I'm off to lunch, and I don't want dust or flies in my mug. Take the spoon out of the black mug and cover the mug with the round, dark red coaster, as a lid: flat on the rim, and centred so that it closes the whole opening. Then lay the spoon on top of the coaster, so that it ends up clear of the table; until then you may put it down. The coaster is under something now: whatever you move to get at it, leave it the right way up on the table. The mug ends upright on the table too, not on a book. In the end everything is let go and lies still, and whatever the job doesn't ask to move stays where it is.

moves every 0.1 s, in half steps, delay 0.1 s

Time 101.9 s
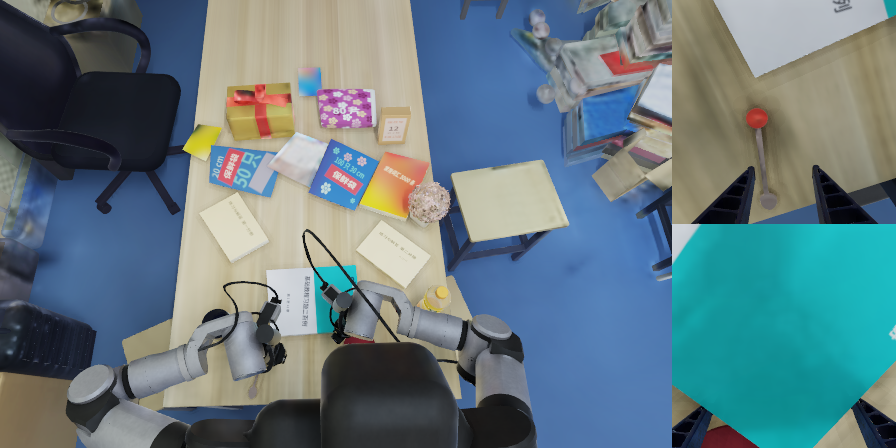C566 R506816314485598515570500572089e573737283 L454793291505599513595499468039e393716258

R486498512
R486498512
R484498513
R488498510
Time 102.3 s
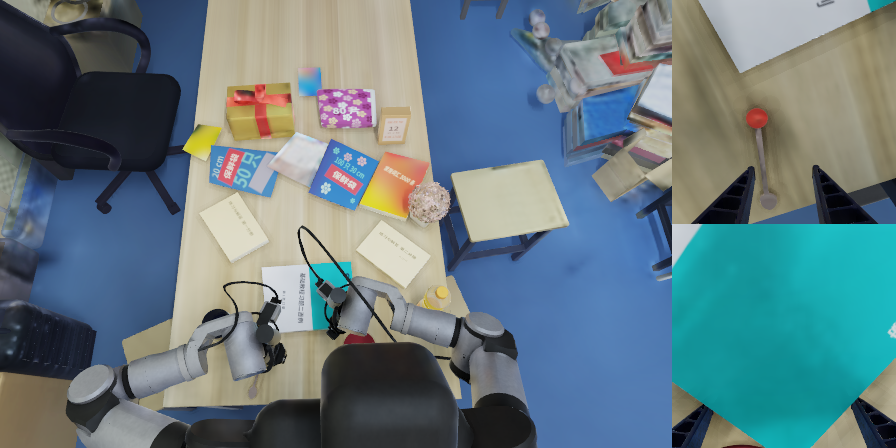C566 R504816317485598515570500572089e570736284 L454793291505599513595499468039e393716258

R489498509
R489498509
R489498509
R489498509
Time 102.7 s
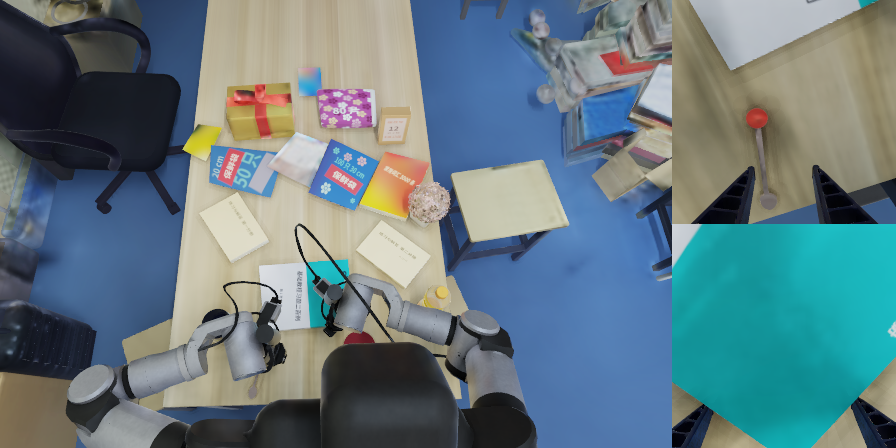C566 R502816318485598515570500572089e567736285 L454793291505599513595499468039e393716258

R493498507
R495498503
hold
hold
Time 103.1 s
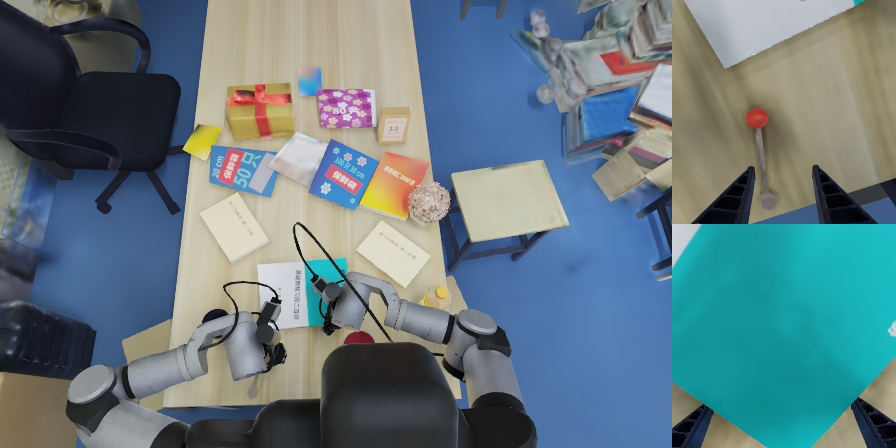C566 R501816319485598515570500571089e566736285 L454793291505599513595499468039e393716258

hold
R507478496 L500500500501500502540
R514460488 L500500500501500502540
R522446505 L503500498500500500540
R523440521 L502500499500500500531
